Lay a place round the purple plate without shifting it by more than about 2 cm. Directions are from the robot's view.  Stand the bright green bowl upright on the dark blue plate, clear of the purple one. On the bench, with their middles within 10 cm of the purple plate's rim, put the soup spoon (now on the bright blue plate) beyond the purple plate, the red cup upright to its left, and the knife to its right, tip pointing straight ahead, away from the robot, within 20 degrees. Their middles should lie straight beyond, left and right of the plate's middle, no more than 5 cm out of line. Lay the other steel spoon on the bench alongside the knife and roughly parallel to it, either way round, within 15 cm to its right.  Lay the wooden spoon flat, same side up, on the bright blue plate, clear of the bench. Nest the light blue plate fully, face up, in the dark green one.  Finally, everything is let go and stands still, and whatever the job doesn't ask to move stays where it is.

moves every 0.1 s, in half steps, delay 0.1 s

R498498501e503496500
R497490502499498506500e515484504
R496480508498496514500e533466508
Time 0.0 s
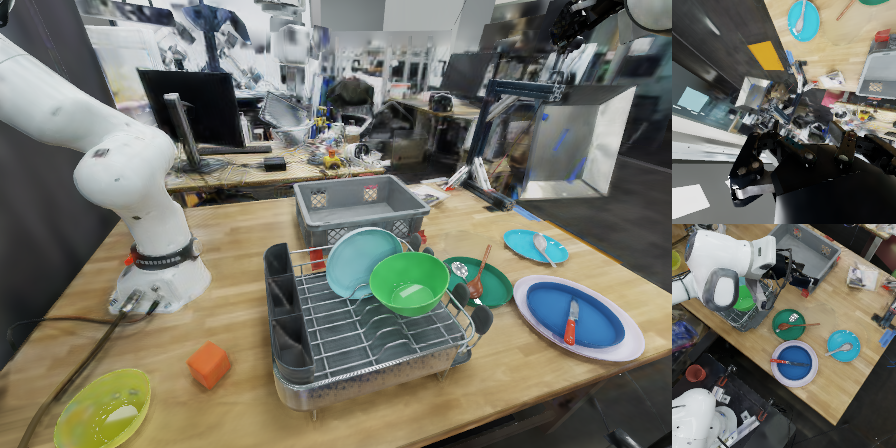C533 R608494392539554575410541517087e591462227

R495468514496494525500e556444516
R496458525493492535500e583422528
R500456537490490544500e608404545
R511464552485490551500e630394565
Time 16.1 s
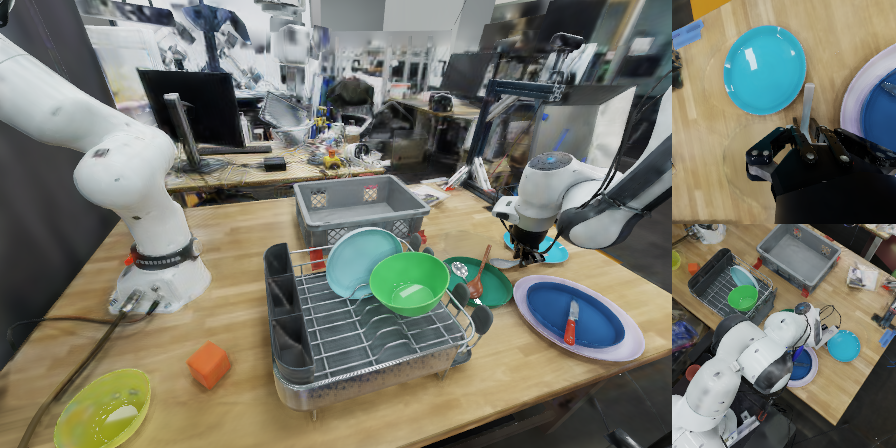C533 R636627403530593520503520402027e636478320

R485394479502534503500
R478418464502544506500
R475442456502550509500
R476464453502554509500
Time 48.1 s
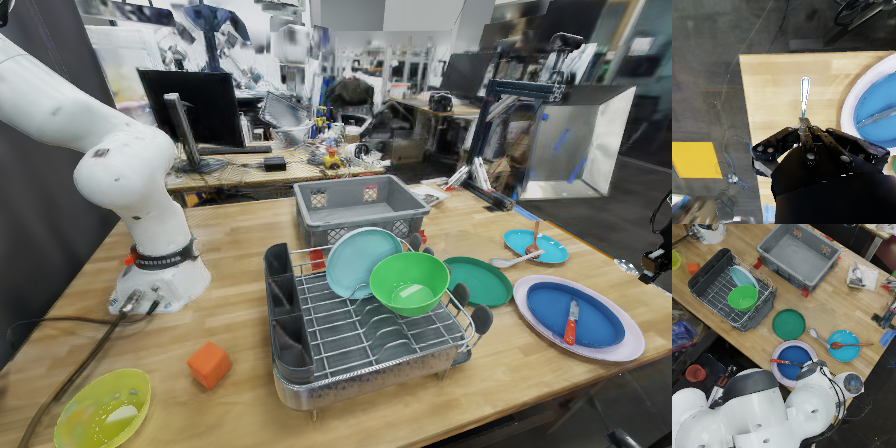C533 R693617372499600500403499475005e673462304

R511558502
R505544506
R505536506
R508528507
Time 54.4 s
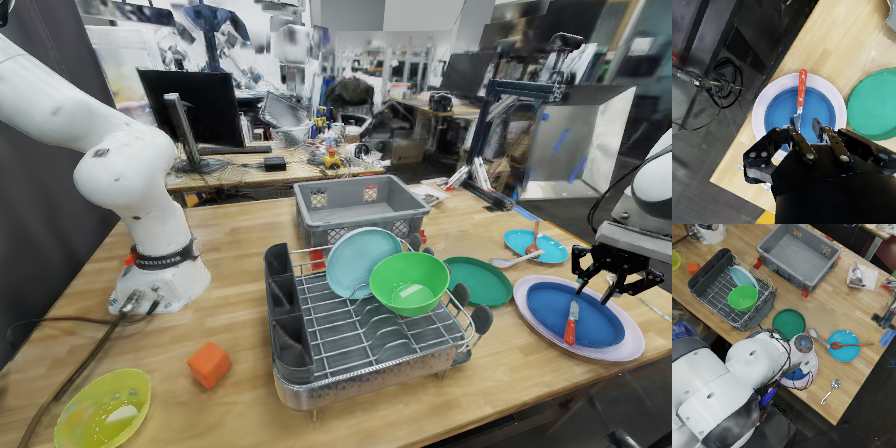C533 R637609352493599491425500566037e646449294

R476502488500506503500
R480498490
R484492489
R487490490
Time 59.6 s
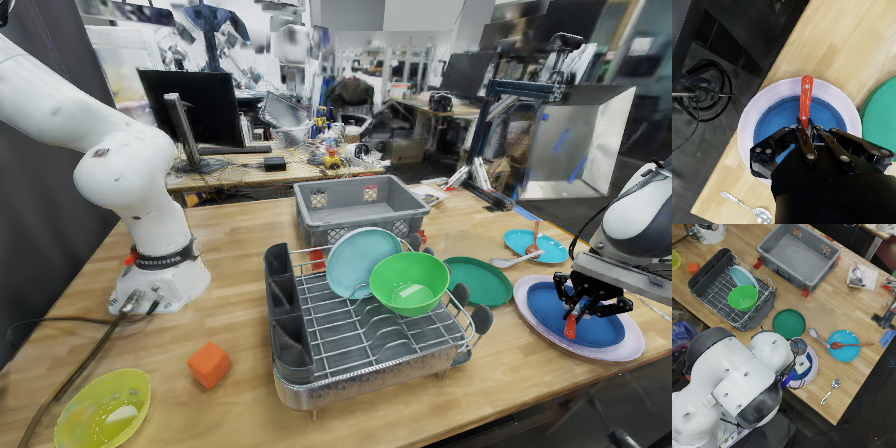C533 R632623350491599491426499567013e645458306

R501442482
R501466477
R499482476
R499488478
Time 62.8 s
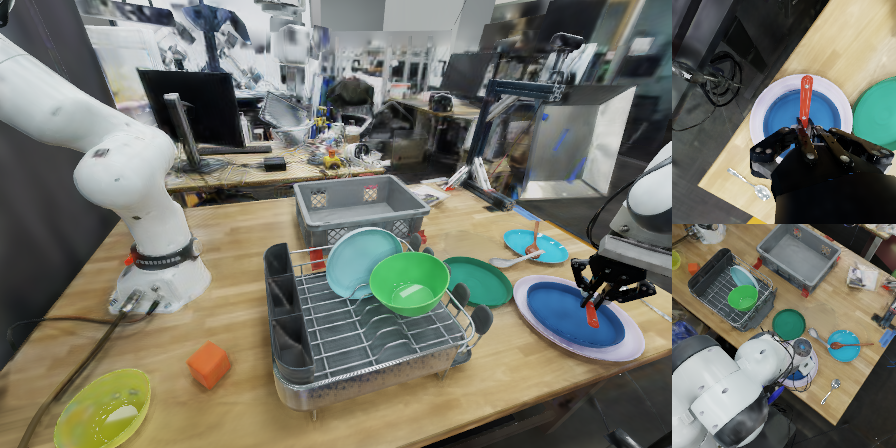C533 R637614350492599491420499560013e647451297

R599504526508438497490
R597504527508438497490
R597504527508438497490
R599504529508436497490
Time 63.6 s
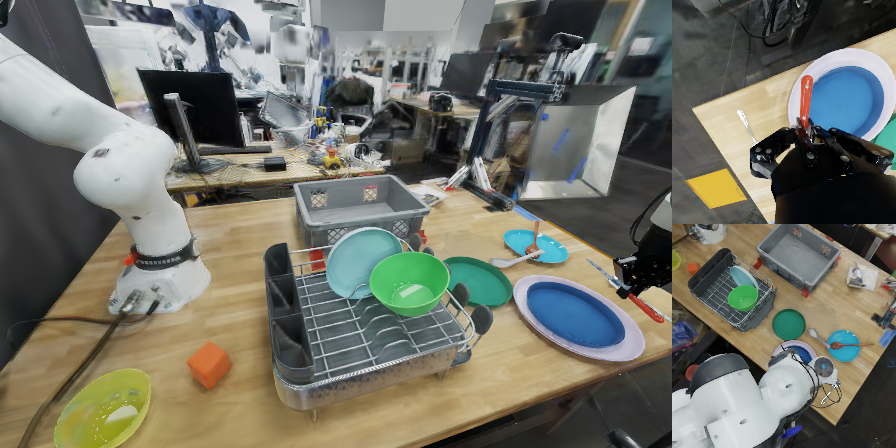C533 R667614359497600496400497505013e661454299

R589528526508442497490
R565548521506454498490
R540560517504466499490
R521564515503476498490
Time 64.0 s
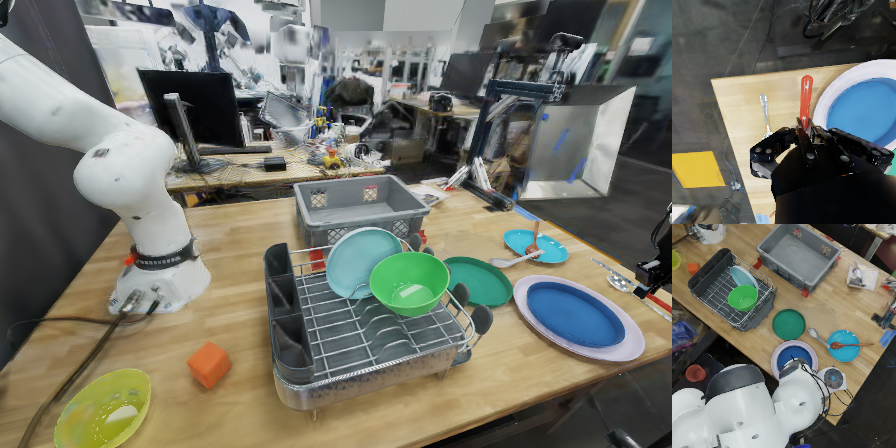C533 R679617361499600499402498482013e668457300

R510548513503482498490
R507540510503486498490
R509532508502488496490
R510528507502490496490
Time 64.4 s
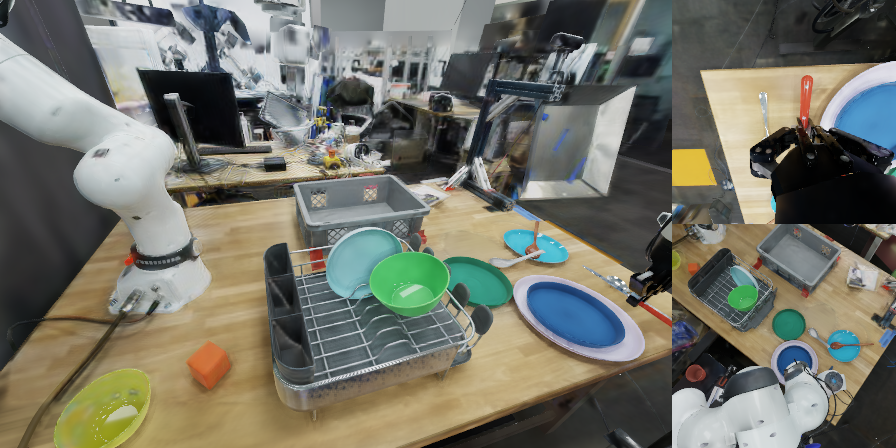C533 R680624362497600499403497477013e671463305

R510526507502490496490
R509526506502490496490
R509524506502490496490
R511524504501490494490
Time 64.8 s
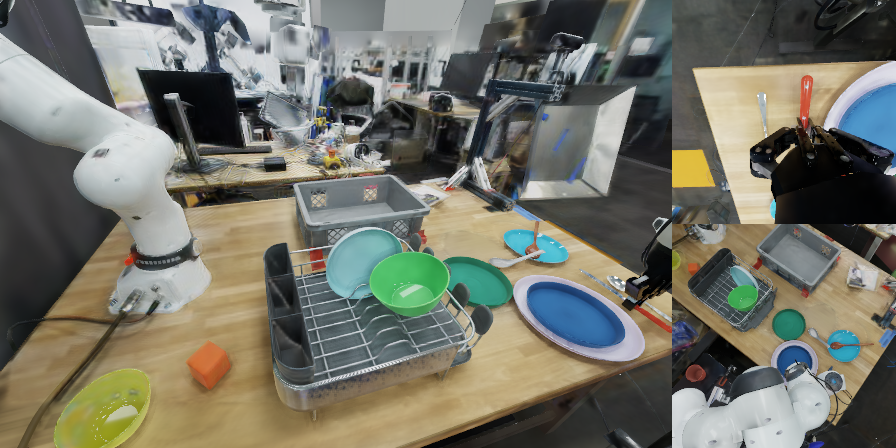C533 R680628362497600499403497477013e672466307

R511522504502490493490
R509516506504490495490
R508510504504492495490
R508504504502492496490
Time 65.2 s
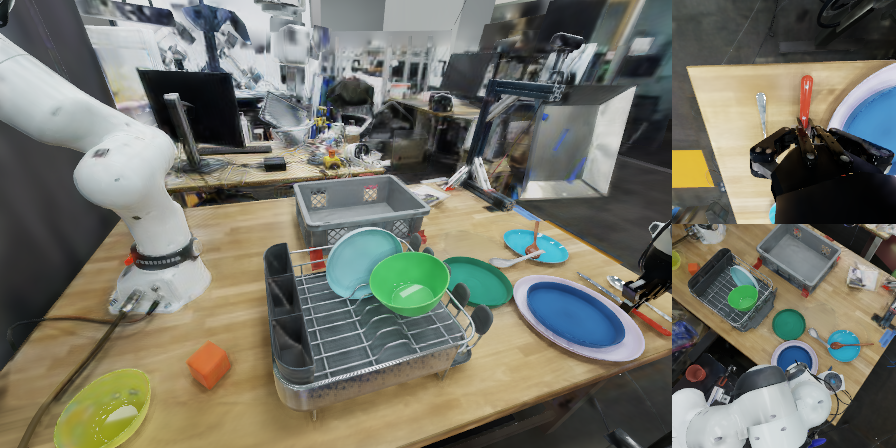C533 R680631362497600499403497477013e673468309

R510502503502492496490
R508502501502492496490
R508502501502492496490
R508502501502492496490
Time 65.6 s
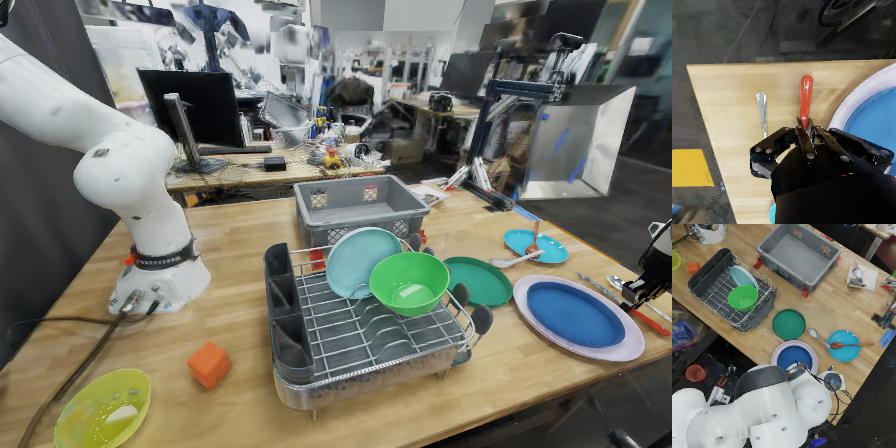C533 R680631363498600499403498476013e673468309

R504502499500494497490
hold
hold
hold
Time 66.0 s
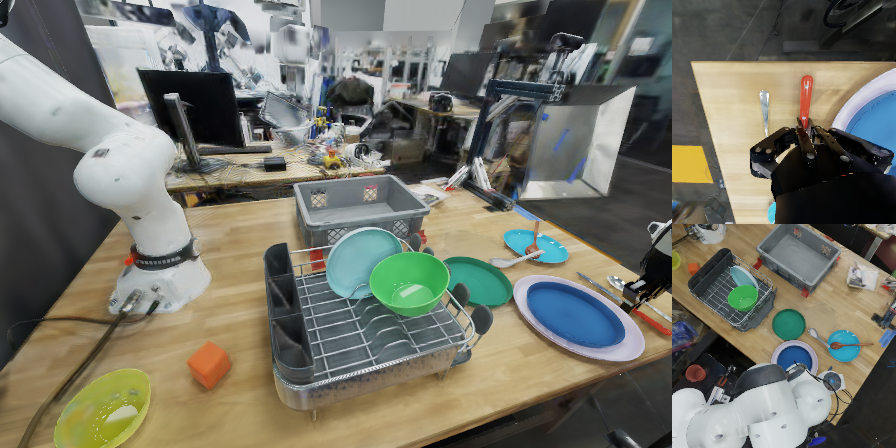C533 R681631363499600500404499473013e672468309

hold
R502502499500500500515
R502502499500500500515
R502502499500500500515
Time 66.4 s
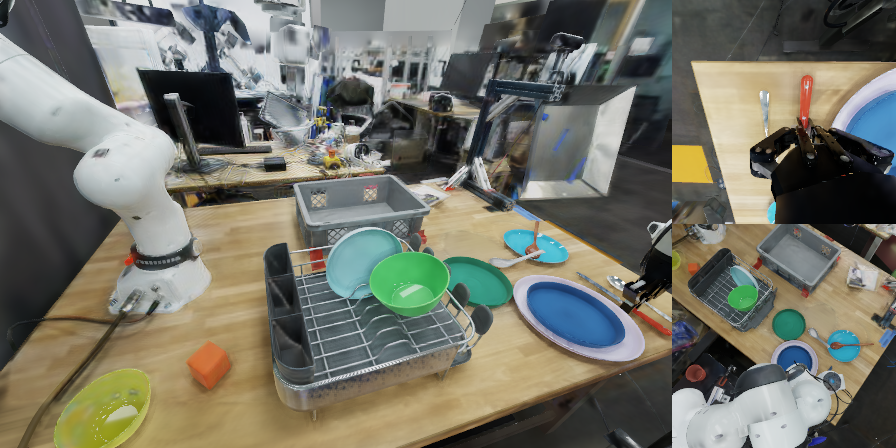C533 R681631363499600500404499473016e672468310

R502502499500500500508
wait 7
R497456500
R494412499
R466380498
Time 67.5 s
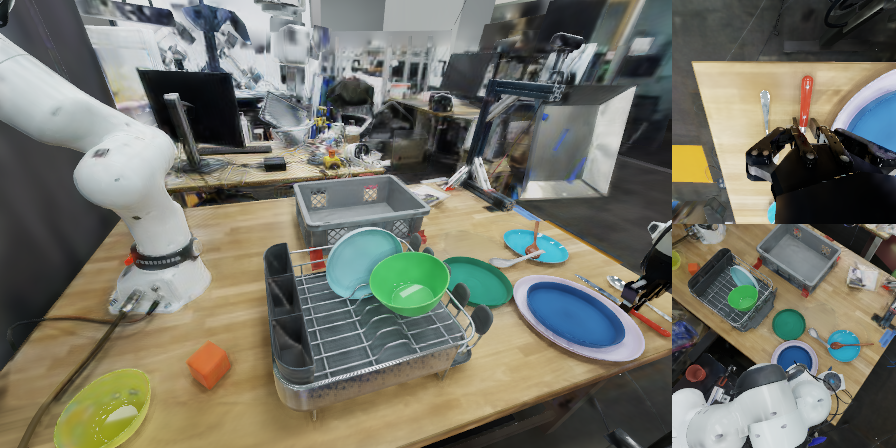C533 R681630363499600500404499473028e671467309

R433360490496500501500
R406376477494502502500
R395400468491504502500
R391424464491506502500
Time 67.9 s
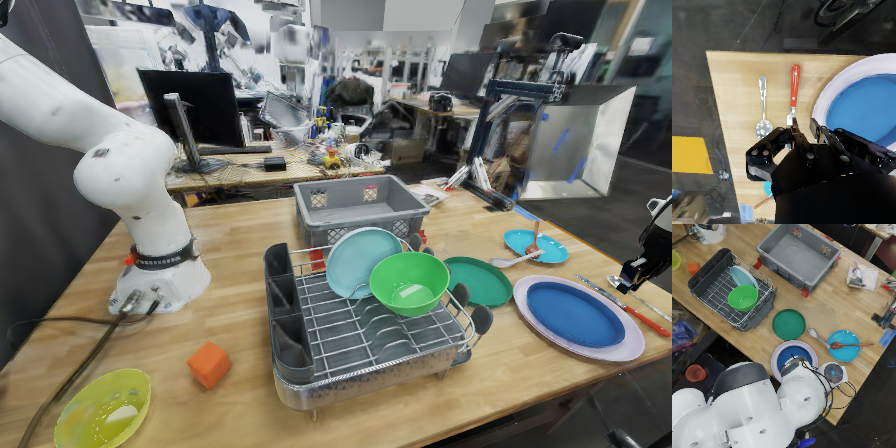C533 R674616367499600501405500470028e667459302

R394438464491508502506
R398444466491508502506
R400444469491508502505
R403444470493508500500
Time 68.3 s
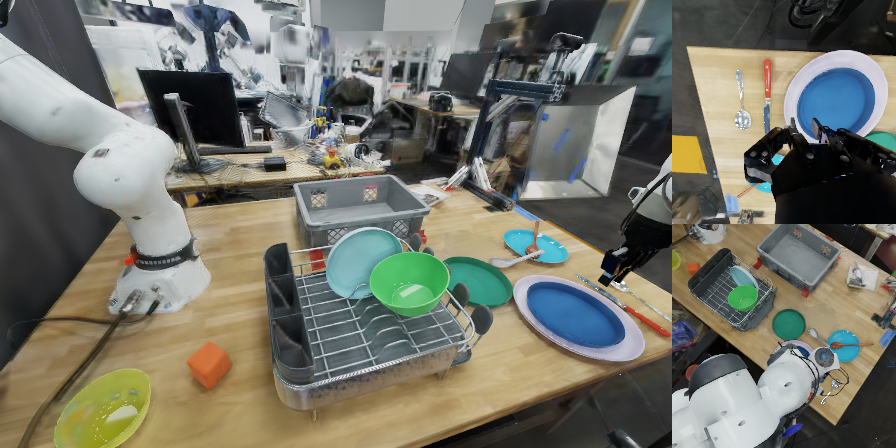C533 R659610366498600499405498470034e660453298

R404442471493508500500
R403442470492508499500
R403442470492508499500
R404444471492508499500
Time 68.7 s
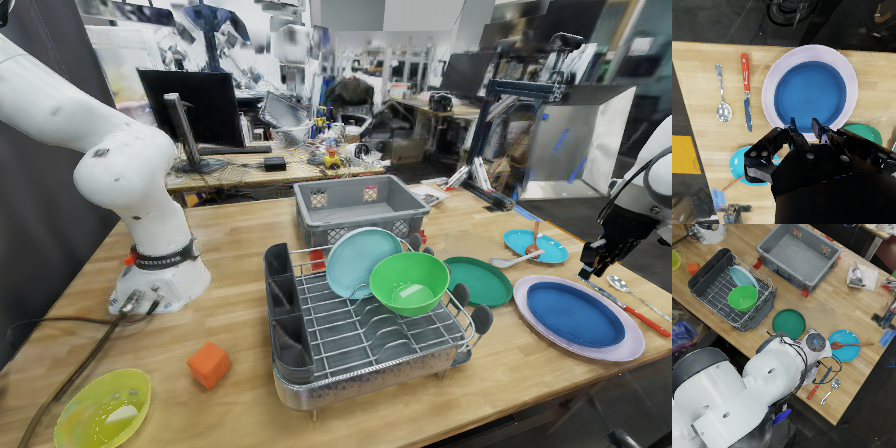C533 R644605365497600498405497470034e654450295

R406444470492508499500
R407444472492508499506
R408444473492508499506
R409444478492508499505
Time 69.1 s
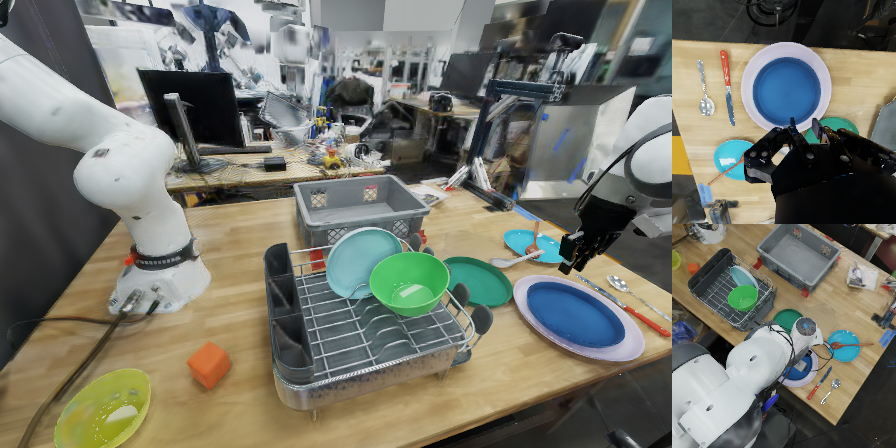C533 R630600364497600496405496470038e649448292

R407444482492508499500
R407446482492508499500
R405446483493508500500
R407446482493508500505
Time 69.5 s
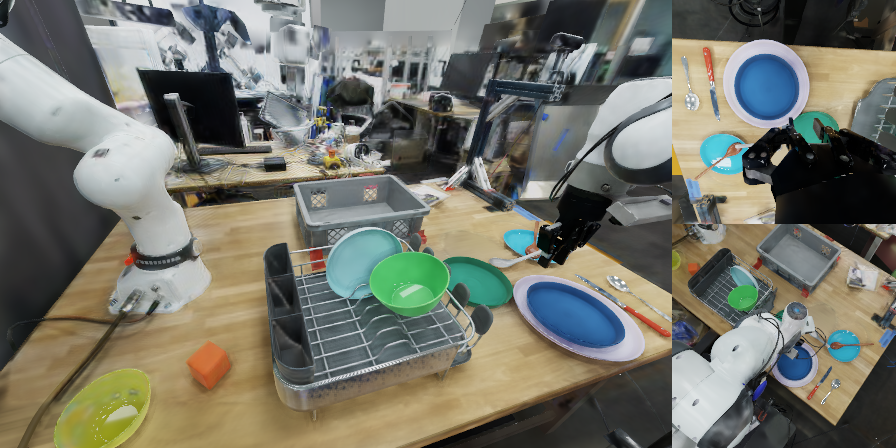C533 R616595363497600494405495470040e644446290

R407446482492508499505
R407446482492508499500
R407446482492508499500
R407448482492508499500
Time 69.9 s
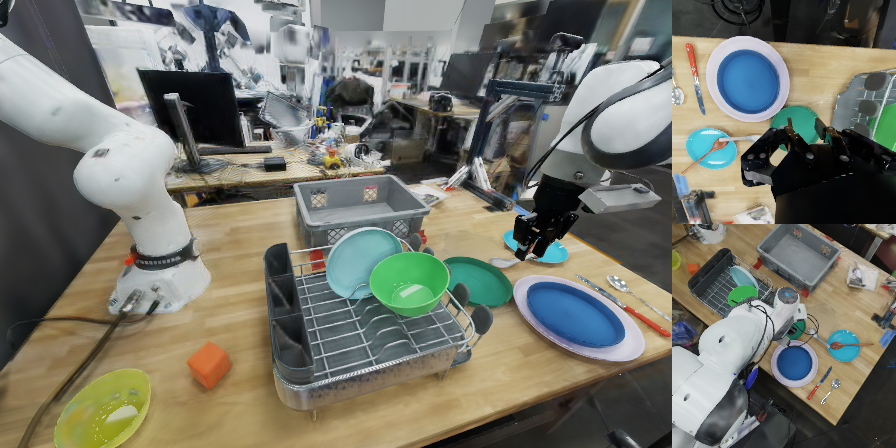C533 R601590363496600493405494470045e641446288

R407448482492508499500
R434458482492508499500
R433460483492508499500
R430460482492508499500
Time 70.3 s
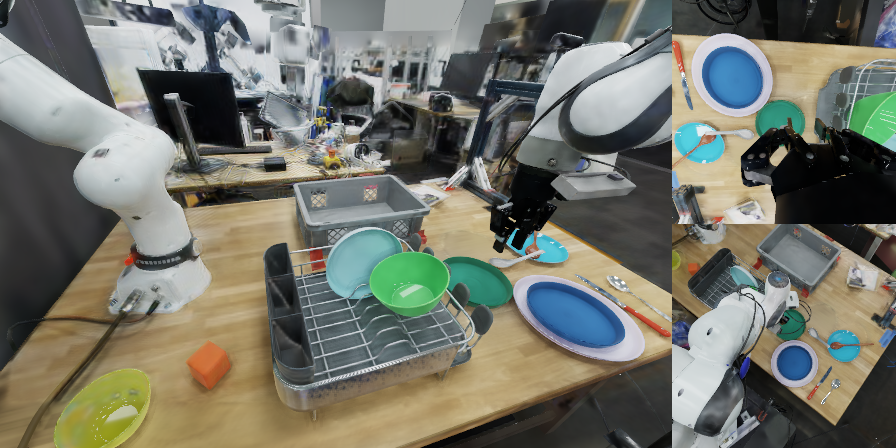C533 R589585363495600492405493471045e638446288

R415458483492506499500
R404456481490506500506
R397456482489506498506
R404460484489508498505
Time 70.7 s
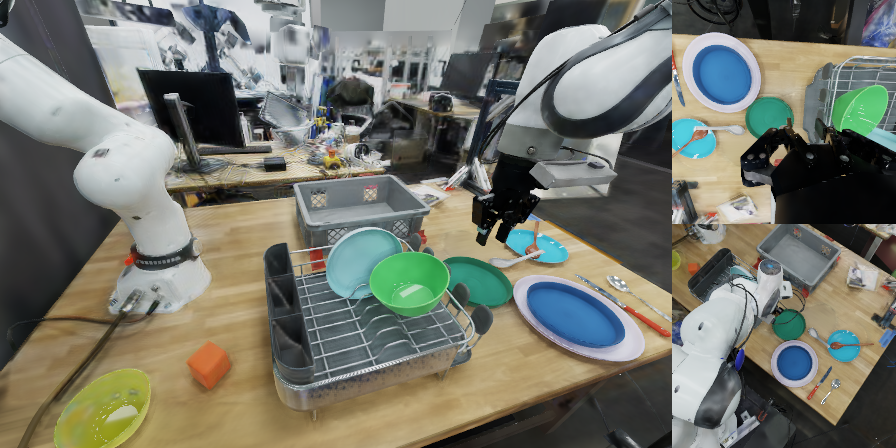C533 R578580362495600491405493471049e635446288

R428470486490508500500
R440474487492506499500
R452478488490506497500
R455478486490506497500
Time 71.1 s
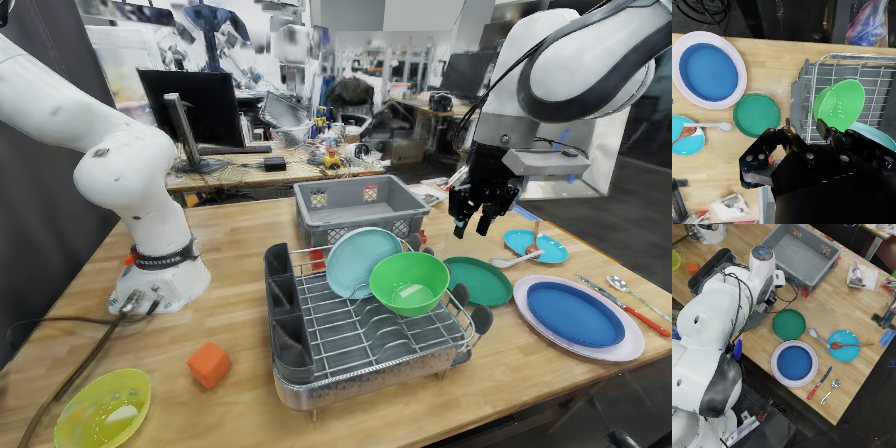C533 R567576362494599490405492471051e633447289

R458478487490506497500
R462480486493506498500
R469482485493506498500
R474482485493506498500
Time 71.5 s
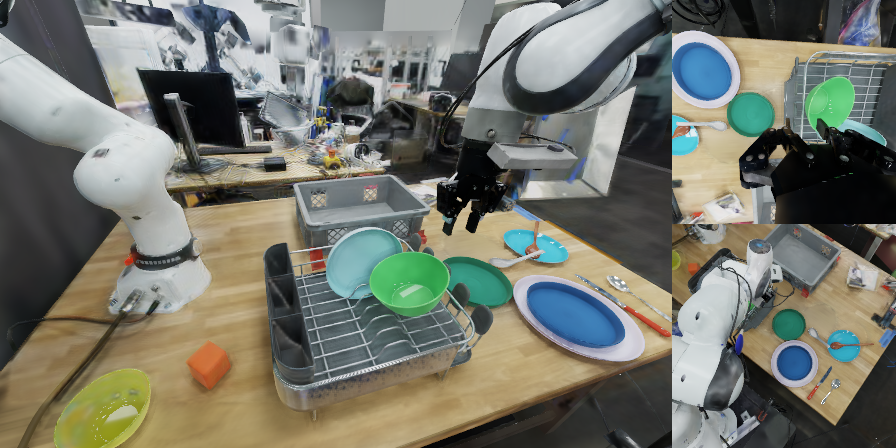C533 R561575362494599489405491472051e631449291

R478482484492504496500
R478482484494504495500
R477482485494504495500
R482484486495504496500
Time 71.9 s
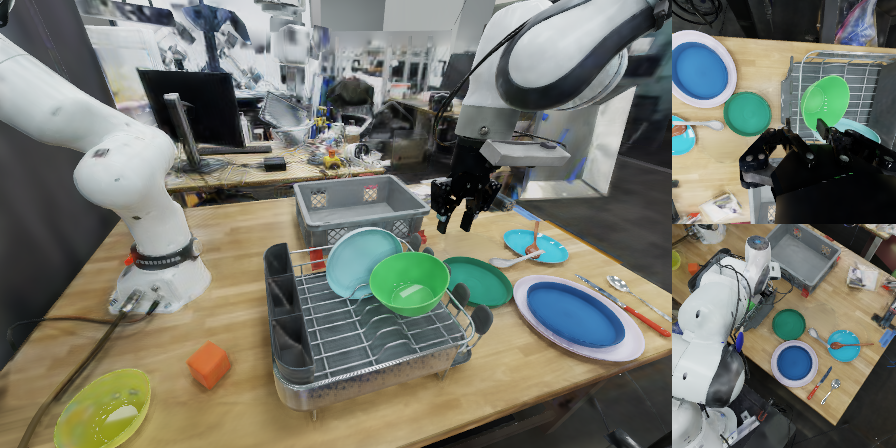C533 R558574362493599488405490472051e630449291

R489486486495504496500
R497488485494506495500
R499488486494506495500
R499488486494504495500
